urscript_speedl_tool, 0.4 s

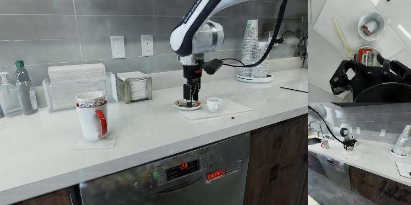R 154 261 789, 4 100 7, -49 8 -87, 78. Camera 286, -1 30 95, 100 4 0

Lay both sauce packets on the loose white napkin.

speedl(in_tool([-0.001, 0.001, 0.005, 0.00, 0.01, -0.02]), a=5)
rq_move(29)
